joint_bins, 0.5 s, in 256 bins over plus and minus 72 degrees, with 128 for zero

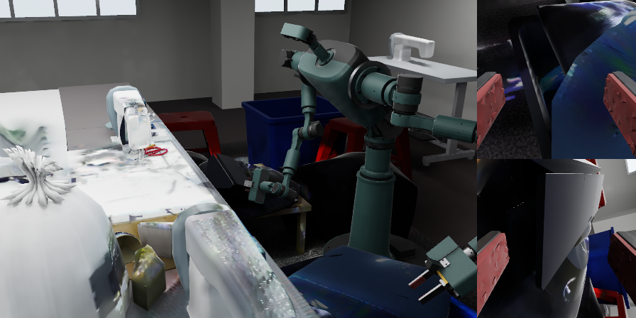R joints 148 -119 72 21 -78 -106 -104, 216 -393 -203, 8 -95 -30, -33 -31 89, 52. L joints -49 -32 44 -75 15 -49 -69, 230 801 -11, 71 -21 -67, -29 -96 0, 51. Camera 1003 1614 712, -32 -88 -34, -94 34 0

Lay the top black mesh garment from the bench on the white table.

131 133 130 123 129 130 131 152 128 128 128 128 128 128 128 152
